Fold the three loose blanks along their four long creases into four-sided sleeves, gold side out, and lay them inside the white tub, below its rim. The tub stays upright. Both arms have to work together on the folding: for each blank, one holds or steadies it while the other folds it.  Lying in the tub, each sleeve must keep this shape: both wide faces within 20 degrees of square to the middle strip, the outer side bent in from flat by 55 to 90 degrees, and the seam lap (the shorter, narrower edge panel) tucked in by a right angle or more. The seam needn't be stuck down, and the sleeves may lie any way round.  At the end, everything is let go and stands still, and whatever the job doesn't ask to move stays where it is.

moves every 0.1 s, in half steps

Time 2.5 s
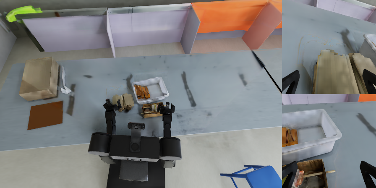C559 R554798403505535594600499495099e560811286 L438799409502536593596473508099e434813293

L501498502502500499500e500500500
L506490506506500494500e497500506
L512480514511500487500e495500512
L518468520515502481500e494500519
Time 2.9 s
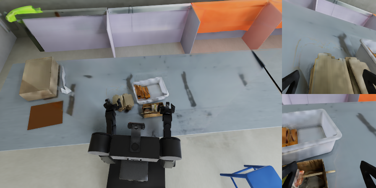C559 R554798403505535594600499495100e560811286 L440796410505530595594465506099e434813294

L524456528519502476500e492500527
L524446535523500471500e488498536
L526444536524500469500e484498538
L520448537523498467500e482496542
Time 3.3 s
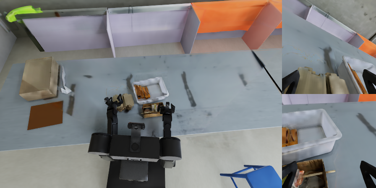C559 R554798403505535594600499495100e560811286 L445786416508511599582443500099e433812299

L520450537520498462500e481496545
L519456535517496461500e480494547
L518462533515494460500e480492547
L521474534508494459500e481492549
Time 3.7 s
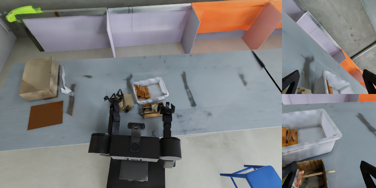C559 R554798403505535594600499495100e560811286 L448777421504497600558419495099e431812306

L523484533502494462500e482490551
L524490532499496464500e480488552
L527500529493496465500e479488550
L528510526489494472500e478486548
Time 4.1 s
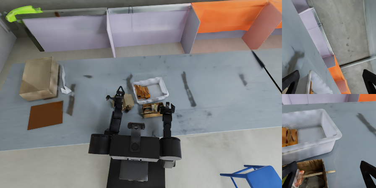C559 R554798403505535594600499495100e560811286 L453777426498500600531405501099e428810315

L532516521487496475500e480486547
L536524517482500480500e481484545
L534526513481500485500e483484544
L534526509478500489500e485484543
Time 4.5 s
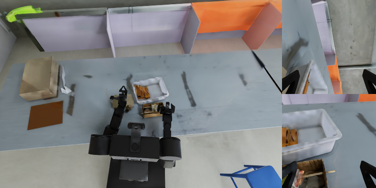C559 R554798403505535594600499495100e560811286 L460783428497515599513402515099e426807322

L532526505478500494500e485484540
L530522502483502498500e485484535
L527522499484504500500e485484531
L520520498483504502500e486486528
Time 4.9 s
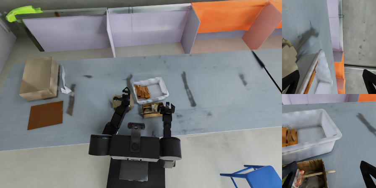C559 R554798403505535594600499495100e560811286 L467789427499529596509405529099e425805328

L513514500489502504500e488488525
L508506502493502504500e489490522
L504506503495502503500e492492514
L498502505e492494511
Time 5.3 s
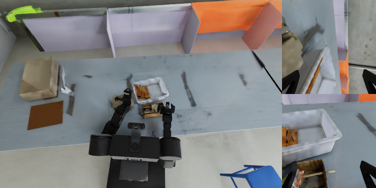C559 R554798403505535594600499495100e560811286 L470790426500534594509406534099e424804330

L495500507
L494500506
L494500506
L494498506
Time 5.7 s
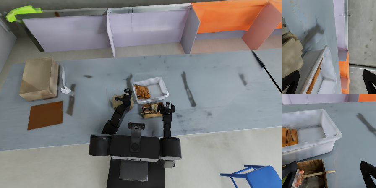C559 R554798403505535594600499495100e560811286 L469790426500534594509407534099e424804331

L497500504
hold
hold
hold
R500478500499494485500 L498508508494500501481
